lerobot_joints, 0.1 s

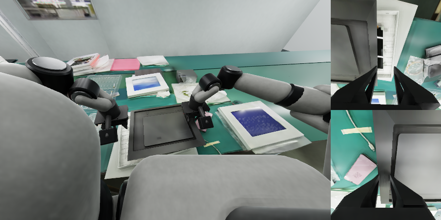R joints -46 56 -47 -134 -21 -41 -96, 351 -65 82, 1 0 -100, -19 98 0, 25. L joints -70 103 -71 -138 -28 -46 -61, 287 243 108, 3 0 -100, -25 97 -1, 40. Torso joints 428. Base. Camera 62 60 447, 69 0 -72, 0 -100 0
{"right_j1.pos": -46.2, "right_j2.pos": 56.2, "right_j3.pos": -47.2, "right_j4.pos": -134.3, "right_j5.pos": -21.2, "right_j6.pos": -41.0, "right_j7.pos": -96.0, "right_grip.pos": 28, "left_j1.pos": -70.4, "left_j2.pos": 102.6, "left_j3.pos": -70.7, "left_j4.pos": -137.7, "left_j5.pos": -28.2, "left_j6.pos": -45.5, "left_j7.pos": -61.2, "left_grip.pos": 44, "t1.pos": 428.3, "forward.pos": 0.0, "left.pos": 0.0, "turn_left.pos": 0.0}

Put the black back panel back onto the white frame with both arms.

{"right_j1.pos": -49.2, "right_j2.pos": 49.9, "right_j3.pos": -51.1, "right_j4.pos": -130.5, "right_j5.pos": -21.2, "right_j6.pos": -40.2, "right_j7.pos": -97.4, "right_grip.pos": 8, "left_j1.pos": -70.4, "left_j2.pos": 102.6, "left_j3.pos": -70.7, "left_j4.pos": -137.7, "left_j5.pos": -28.2, "left_j6.pos": -45.5, "left_j7.pos": -61.2, "left_grip.pos": 45, "t1.pos": 428.3, "forward.pos": 0.0, "left.pos": 0.0, "turn_left.pos": 0.0}
